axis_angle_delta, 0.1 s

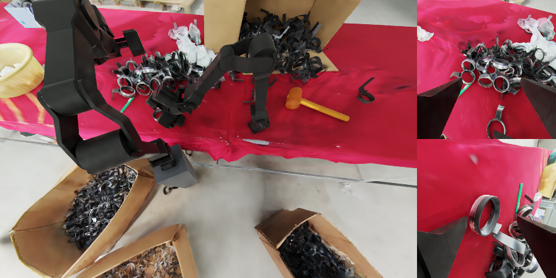R 240 187 41, 52 56 -64, 42 48 77, 74. L 354 229 270, 75 -1 -66, -1 -100 0, 86. Camera -187 109 546, 37 -16 -92, -39 -92 0

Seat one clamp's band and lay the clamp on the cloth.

right position: -0.1 0.1 0.1; gripper: 7.5
left rotation: 0.65 -0.42 -0.63 0.1
